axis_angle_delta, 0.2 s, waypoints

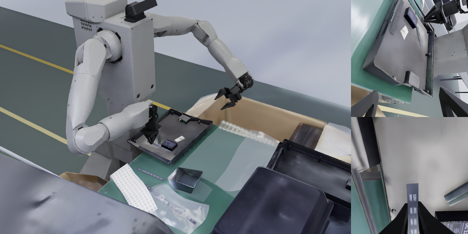R 224 -81 47, 1 0 -100, 5 100 0, 11. L 412 332 137, -40 -83 -40, -56 -13 82, 71. Camera 1219 -1352 1309, -45 69 -56, 83 55 0

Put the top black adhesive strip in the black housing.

right position: -0.5 0.5 -2.3; rotation: 0.77 0.63 0.06 0.3; gripper: 0.8
left position: 0.0 0.0 0.0; rotation: -0.15 0.98 0.16 0.2; gripper: 7.2
